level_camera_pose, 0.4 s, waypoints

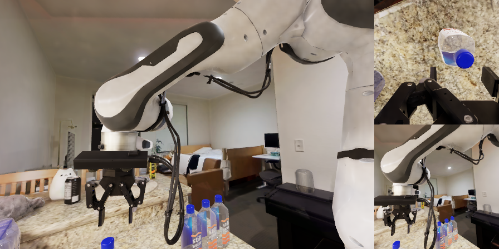R -181 200 393, -3 100 2, -98 -3 -20, 62. Camera 421, 0 -9 100, 100 3 0
R455550348497600502402497480062

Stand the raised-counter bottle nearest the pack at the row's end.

R451553346500600500402500481062
